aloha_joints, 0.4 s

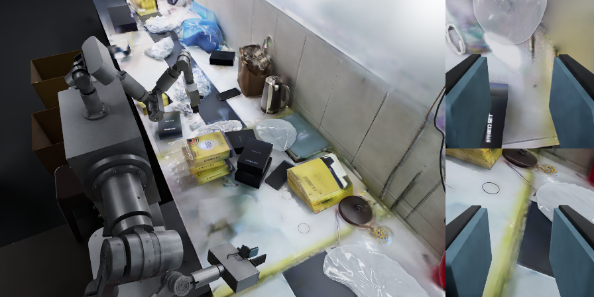R joints 61 -81 65 117 -50 -29 -150, 317 -377 179, 92 6 -38, 20 -92 33, 29. L joints -120 -87 105 -111 -20 134 -19, 398 402 189, 5 -8 -100, -12 -99 7, 30. Camera 57 -671 1106, 28 61 -74, 91 -42 -1
[-2.094, -1.513, 1.831, -1.945, -0.340, 2.346, -0.335, 0.37, 1.063, -1.422, 1.141, 2.040, -0.879, -0.504, -2.625, 0.36]

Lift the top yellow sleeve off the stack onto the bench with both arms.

[-1.987, -1.428, 1.734, -1.983, -0.568, 2.067, 0.019, 0.29, 1.278, -1.272, 0.790, 2.051, -0.759, -0.678, -2.752, 0.30]
